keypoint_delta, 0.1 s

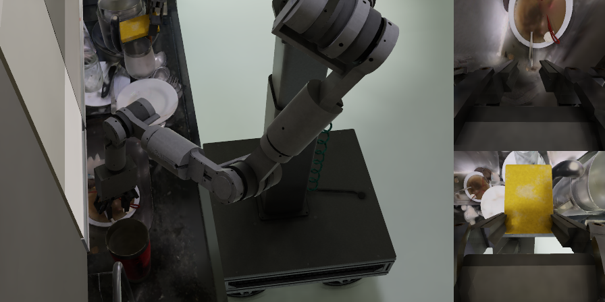R -213 1062 1226, -25 97 -5, -17 1 99, 64. L -286 1273 747, -14 99 2, 84 11 52, 34. Base. Camera 1429, 0 81 59, 100 0 0

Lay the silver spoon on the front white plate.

R500500500499500505501500496 L499512501503501502496500497 B500500500
